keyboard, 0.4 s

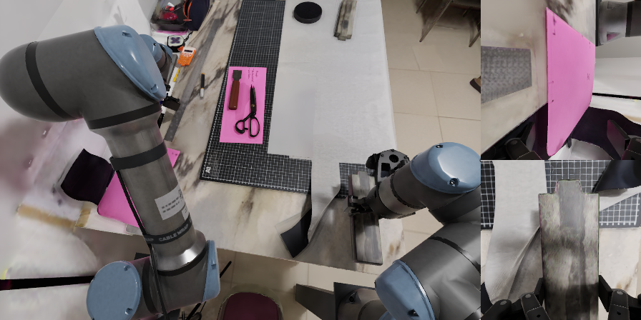R 277 648 136, 0 100 0, 99 0 -14, 65. L -382 716 405, -27 45 -85, -14 -89 -43, 87. Camera 742, -6 91 41, 100 6 0

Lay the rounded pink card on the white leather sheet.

R> x40 L> a2 r1 s16
